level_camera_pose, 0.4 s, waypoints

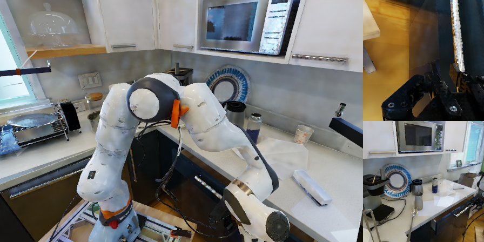R 210 702 462, -10 78 62, 70 -39 60, 28. Camera 626, 0 47 88, 100 0 0
R553676366490578562570461560028

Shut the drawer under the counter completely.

R567680374500573568564448556028
